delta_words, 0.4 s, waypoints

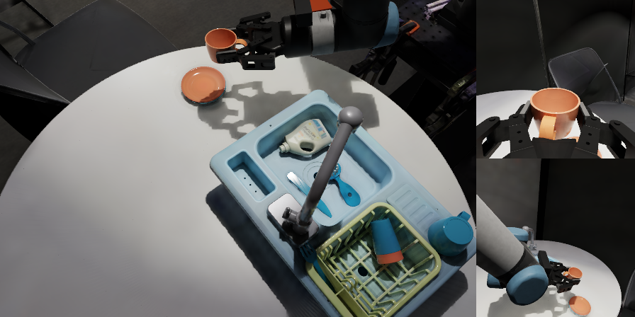R -24 591 540, -99 15 -3, -1 15 99, 53. Camera 753, 0 89 46, 100 0 0

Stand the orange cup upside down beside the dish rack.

R right 103 up 18 near 63 tipnear 43 ccw 3 tipright 5 close 40
